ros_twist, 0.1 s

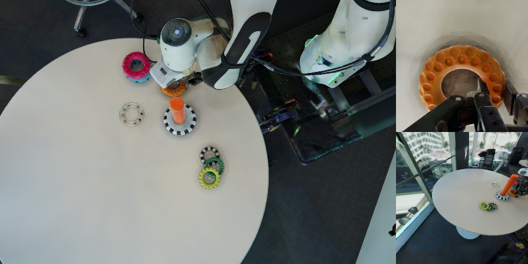R 457 -125 17, 0 0 -100, -87 49 0, 20. Camera 568 238 1066, -8 -18 -98, -91 41 0

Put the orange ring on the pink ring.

twist: {linear: {x: 0.001, y: -0.001, z: 0.019}, angular: {x: -0.02, y: -0.03, z: 0.00}}
gripper: {position: 0.000}
